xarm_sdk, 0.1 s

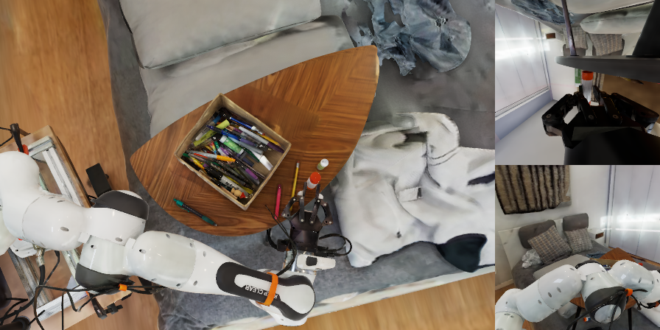R 678 -311 53, 62 78 1, -78 62 0, 25. Camera 455 -373 1290, 8 16 -98, 88 -48 0
arm.set_servo_cartesian([678.3, -311.3, 53.5, 29.7, 89.4, 81.2])
arm.set_gripper_position(261)

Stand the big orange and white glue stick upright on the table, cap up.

arm.set_servo_cartesian([675.1, -310.7, 52.9, -145.7, 89.6, -93.2])
arm.set_gripper_position(5)
